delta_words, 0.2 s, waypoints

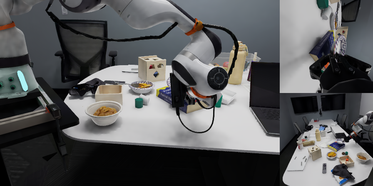R 205 353 880, -8 47 88, -5 -88 47, 15. Camera 449, 0 38 93, 100 0 0

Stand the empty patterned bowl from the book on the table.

R left 1 up 3 away 1 tipaway 0
